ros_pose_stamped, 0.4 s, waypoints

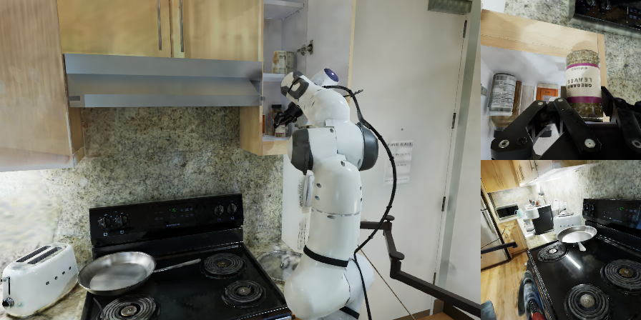R 599 -373 677, 82 -2 -57, 2 100 -1, 45. Camera -426 564 769, 81 -56 -18, -57 -82 0
pose: {position: {x: 0.5989, y: -0.3726, z: 0.6772}, orientation: {x: 0.006, y: 0.887, z: -0.009, w: 0.461}}
gripper: {position: 0.0449}

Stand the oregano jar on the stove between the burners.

pose: {position: {x: 0.5747, y: -0.2351, z: 0.5350}, orientation: {x: -0.093, y: 0.881, z: 0.047, w: 0.461}}
gripper: {position: 0.0051}
